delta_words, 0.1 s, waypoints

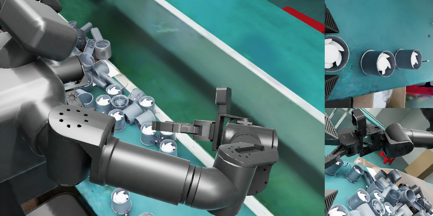R -10 963 847, -89 27 37, 44 68 59, 79. L -174 1102 777, 46 71 -53, -76 0 -65, 67. Camera 1137, 0 72 69, 100 0 0

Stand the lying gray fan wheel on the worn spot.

R right 0 tipaway 0 open 1 L left 4 up 24 away 5 tipaway 0 open 9
